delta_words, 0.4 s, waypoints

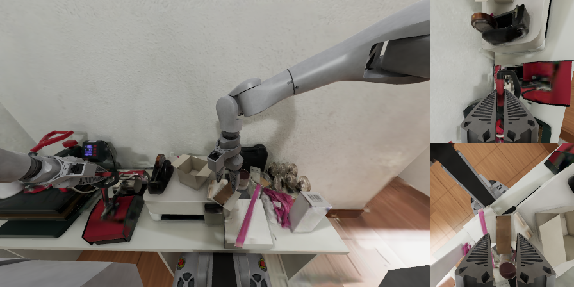R 43 452 370, -1 100 -2, -76 1 65, 73. L -499 421 405, -5 77 64, 4 64 -77, 18. Base. Camera 703, 0 54 84, 100 1 0

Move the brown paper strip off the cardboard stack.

R tipaway 0 open 1 L down 8 away 13 tipright 1 close 5 B500500500
